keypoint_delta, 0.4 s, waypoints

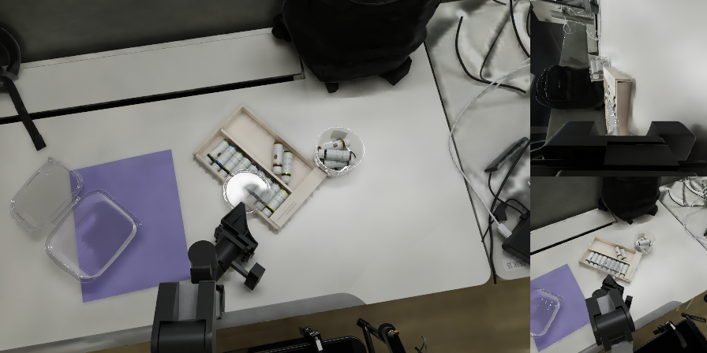R -64 1064 223, 58 31 75, -18 95 -26, 29. Camera 1089, 0 96 28, 100 0 0

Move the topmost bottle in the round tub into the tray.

R486493477500493502498502502
